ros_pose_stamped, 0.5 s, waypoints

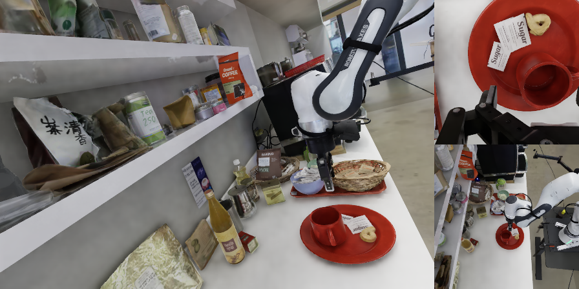R 500 -12 171, 1 7 -100, -2 100 7, 89. Camera 391 630 548, 57 -80 -21, -80 -48 -36
pose: {position: {x: 0.4995, y: -0.0122, z: 0.1709}, orientation: {x: -0.011, y: 0.999, z: 0.033, w: 0.005}}
gripper: {position: 0.0886}

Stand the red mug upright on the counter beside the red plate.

pose: {position: {x: 0.5343, y: -0.0173, z: 0.1358}, orientation: {x: 0.000, y: 1.000, z: 0.001, w: 0.001}}
